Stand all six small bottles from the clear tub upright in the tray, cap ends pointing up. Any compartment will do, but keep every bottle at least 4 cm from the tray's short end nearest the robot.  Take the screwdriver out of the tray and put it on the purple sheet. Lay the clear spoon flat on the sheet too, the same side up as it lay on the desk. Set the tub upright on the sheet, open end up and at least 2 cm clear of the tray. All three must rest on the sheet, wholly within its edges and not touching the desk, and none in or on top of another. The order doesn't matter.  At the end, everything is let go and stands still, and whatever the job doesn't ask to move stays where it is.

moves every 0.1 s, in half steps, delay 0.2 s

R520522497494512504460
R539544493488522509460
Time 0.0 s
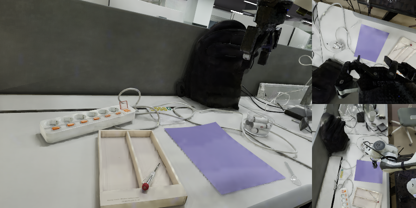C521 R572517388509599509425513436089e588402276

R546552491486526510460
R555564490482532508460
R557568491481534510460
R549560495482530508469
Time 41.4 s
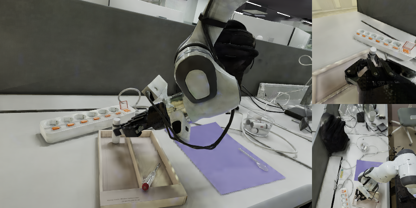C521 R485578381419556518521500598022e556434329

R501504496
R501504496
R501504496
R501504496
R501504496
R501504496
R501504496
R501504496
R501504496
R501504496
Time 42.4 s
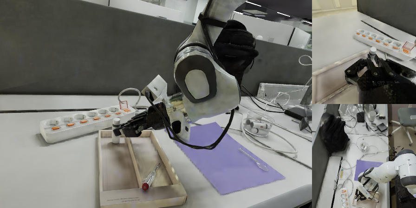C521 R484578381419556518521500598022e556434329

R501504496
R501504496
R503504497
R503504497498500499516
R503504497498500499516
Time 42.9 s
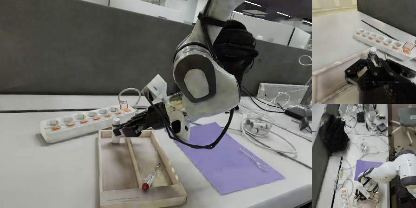C521 R484578381419557518521499598022e555433329

R503504497498500499516
R500502500497500501509
hold
R500496504
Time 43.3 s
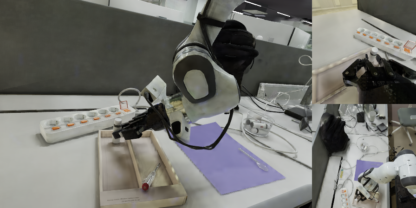C521 R485579380420558517521499598038e555434329

R500494504
R500494504
R499494504
R499494504
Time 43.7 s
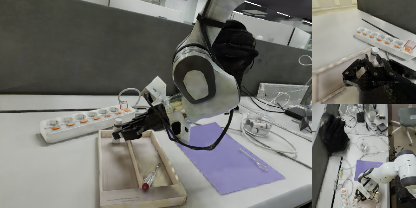C521 R485579380420558517521500598039e555434329

R499494504
R497494501
R498496499
R496496499
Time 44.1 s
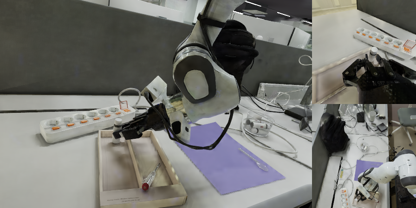C521 R485579381420558518522500598039e555434329

R497498497
hold
hold
R522476493
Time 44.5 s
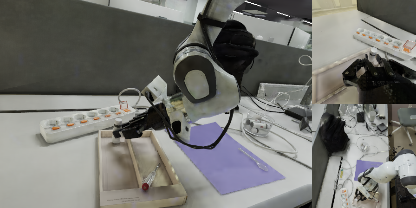C521 R485578381420557517521500598038e556433329

R547452487
R572438490502500494500
R590432493503500491500
R581440494502500488500
R587458502503500480500
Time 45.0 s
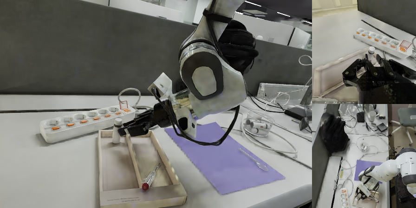C521 R490575381420558517520500598038e558430328

R590476510504500472500
R596486518506498466500
R575490515503500474500
R579492518504500472500
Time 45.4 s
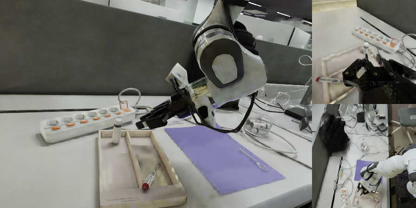C521 R502569383425564517520496598038e563424323

R584494520505498470500
R595494524504498465500
R576492519504498472500
R577492522505498470500
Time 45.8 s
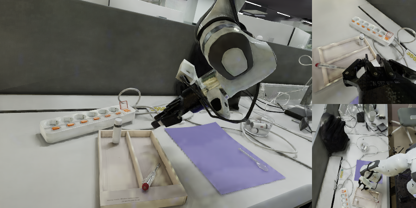C521 R513569387434573518517492598038e564421320

R581492523505498468500
R593494526505498463500
R573492521504498472500
R573492521504498472500
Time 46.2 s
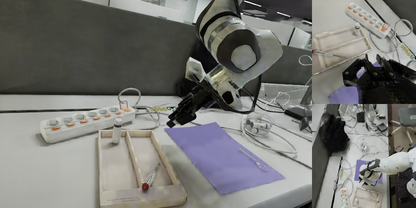C521 R525568392445582518514488598038e566420319

R579492523505498470500
R590492527505496463500
R572492520505498470500
R572492520505498470500
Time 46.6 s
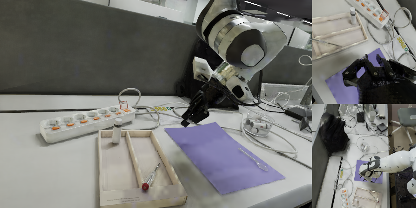C521 R537568396457588518510485598038e566419318

R577492522505496470500
R588490526504496465500
R572492520504496472500
R573492522504496472500
